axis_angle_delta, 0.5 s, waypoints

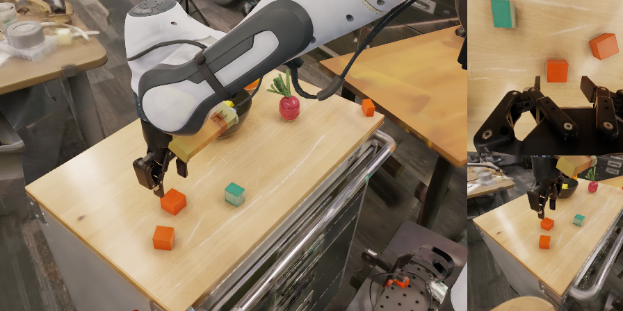R 546 136 66, 0 0 -100, -8 100 0, 64. Camera 56 544 686, 48 -58 -66, -77 -64 0

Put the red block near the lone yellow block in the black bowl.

position: 0.0 0.1 -4.8; rotation: -0.05 0.89 0.45 0.2; gripper: 6.3
